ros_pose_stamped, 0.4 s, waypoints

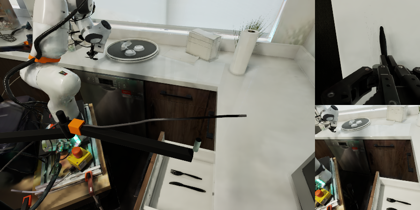R 179 636 47, -40 52 -76, 79 62 1, 8. Camera 157 -695 615, 30 70 -65, 92 -40 0
pose: {position: {x: 0.1792, y: 0.6360, z: 0.0470}, orientation: {x: -0.410, y: -0.844, z: -0.156, w: 0.310}}
gripper: {position: 0.0078}

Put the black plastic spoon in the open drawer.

pose: {position: {x: 0.1765, y: 0.6311, z: 0.0729}, orientation: {x: -0.408, y: -0.845, z: -0.150, w: 0.311}}
gripper: {position: 0.0000}
